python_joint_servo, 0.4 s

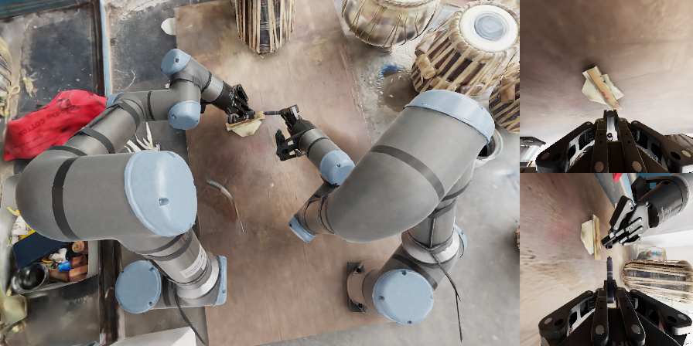R joints -41 -121 -142 48 73 -74, 508 -42 89, 74 40 -55, 51 19 84, 13. L joints -84 -110 -114 -53 55 -78, 523 69 52, -5 -57 -82, 100 -8 0, 16. Camera 82 -3 968, 26 4 -97, 3 -100 -3
right.servo_j([-0.716, -2.105, -2.486, 0.841, 1.270, -1.296])
right.gripper.move(0.013)
left.servo_j([-1.474, -1.916, -1.995, -0.922, 0.968, -1.362])
left.gripper.move(0.016)

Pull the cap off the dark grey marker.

right.gripper.move(0.000)
left.servo_j([-1.468, -1.920, -1.996, -0.926, 0.968, -1.355])
left.gripper.move(0.000)
